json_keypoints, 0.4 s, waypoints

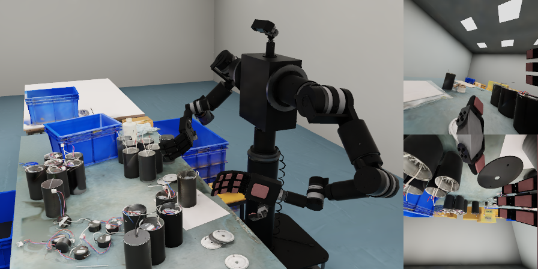R 486 -138 218, 18 30 -94, 78 53 32, 77, tips -34 89 161, 2 177 200, -14 193 169, -12 213 141. L 346 481 183, 77 -1 -63, -63 -2 -77, 122, tips -34 -91 164, 70 -223 214, 66 -250 188, 61 -267 155. Camera 950 1613 960, -32 -88 -34, -94 34 0
{"right": {"points": [464.8, -173.6, 330.3, 447.8, -163.9, 202.2, 524.4, -112.0, 233.1], "thumb": [-34.0, 88.5, 161.5], "index": [1.6, 176.6, 199.6], "middle": [-14.3, 193.4, 169.5], "ring": [-11.9, 212.9, 141.0]}, "left": {"points": [253.5, 482.3, 258.7, 301.4, 479.8, 127.8, 391.3, 482.7, 237.7], "thumb": [-34.2, -91.0, 164.0], "index": [69.6, -223.1, 214.2], "middle": [65.8, -250.0, 188.5], "ring": [61.1, -267.0, 155.2]}}

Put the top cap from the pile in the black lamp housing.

{"right": {"points": [468.4, -47.8, 328.5, 451.9, -37.6, 200.6, 520.0, 23.0, 233.3], "thumb": [-33.9, 88.6, 161.5], "index": [1.9, 177.2, 200.2], "middle": [-14.4, 193.3, 169.4]}, "left": {"middle": [65.7, -250.0, 188.5], "ring": [60.8, -267.0, 155.1]}}
